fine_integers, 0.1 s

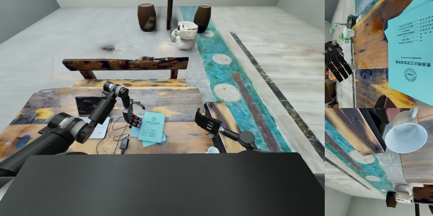R 511 -415 113, 15 14 -98, 97 14 17, 106, tips -35 87 164, 37 200 219, 33 226 194, 32 245 163. L 579 165 176, 73 -39 -56, 64 9 77, 117, tips -34 -92 164, 54 -218 212, 49 -244 186, 48 -262 154. Base. Camera 112 2 963, 55 0 -84, -1 -100 0
51052,-41452,11295,20166,23507,3225,10597,-3473,8709,16362,3656,19961,21879,3343,22642,19448,3248,24528,16318,57943,16545,17610,16326,14643,3906,11725,-3353,-9161,16356,5355,-21796,21176,4853,-24413,18622,4765,-26209,15358,0,0,0

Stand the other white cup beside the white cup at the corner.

51576,-41915,10441,20167,23521,3229,10584,-3445,8729,16342,3608,19941,21863,3338,22636,19443,3233,24515,16310,57937,16570,17618,16331,14649,3910,11742,-3424,-9114,16390,5360,-21799,21178,4851,-24414,18622,4743,-26202,15356,-5,-1,0
